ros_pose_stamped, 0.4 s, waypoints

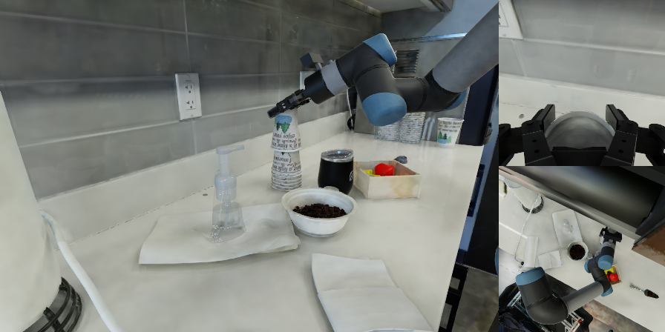R 664 -3 216, 80 34 -49, 39 -92 0, 53. Camera 96 532 317, 76 -57 -32, -61 -79 -3
pose: {position: {x: 0.6641, y: -0.0031, z: 0.2157}, orientation: {x: -0.847, y: -0.173, z: -0.493, w: 0.101}}
gripper: {position: 0.0528}

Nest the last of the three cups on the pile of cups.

pose: {position: {x: 0.6599, y: -0.0005, z: 0.1601}, orientation: {x: -0.848, y: -0.171, z: -0.491, w: 0.103}}
gripper: {position: 0.0523}
